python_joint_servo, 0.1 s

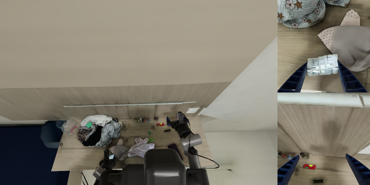R joints -6 -17 -2 -139 164 -81 97, 440 -220 252, 80 11 -59, 13 -99 -1, 102. L joints 45 53 -15 -139 -179 -49 -138, 165 319 53, 47 4 -88, 9 -100 1, 62. Camera 47 58 1360, 50 0 -87, -2 -100 -2
right.servo_j([-0.109, -0.304, -0.038, -2.425, 2.855, -1.418, 1.693])
right.gripper.move(0.102)
left.servo_j([0.794, 0.926, -0.254, -2.423, -3.131, -0.853, -2.417])
left.gripper.move(0.062)

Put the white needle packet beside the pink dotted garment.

left.servo_j([0.837, 0.827, -0.215, -2.329, -3.103, -0.759, -2.298])
left.gripper.move(0.057)
